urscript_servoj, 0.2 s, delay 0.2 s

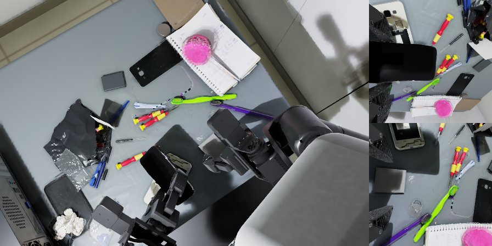R joints 7 -25 34 -128 -74 61 -68, 262 -56 53, 40 12 -91, 25 -97 -1, 78. L joints 38 36 -7 -135 90 30 34, 243 93 92, 46 -49 -74, 18 -76 62, 74. Camera 197 84 1040, 15 -10 -98, -53 -85 0
servoj([0.1294, -0.4305, 0.5911, -2.2366, -1.2861, 1.0601, -1.1891]) # right
rq_move(40) # right
servoj([0.6703, 0.6357, -0.1213, -2.3618, 1.5649, 0.5319, 0.5952]) # left
rq_move(52) # left

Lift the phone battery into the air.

servoj([0.1292, -0.4118, 0.6325, -2.2262, -1.2373, 1.0501, -1.1957]) # right
rq_move(41) # right
servoj([0.6703, 0.6371, -0.1202, -2.3620, 1.5662, 0.5319, 0.5981]) # left
rq_move(103) # left
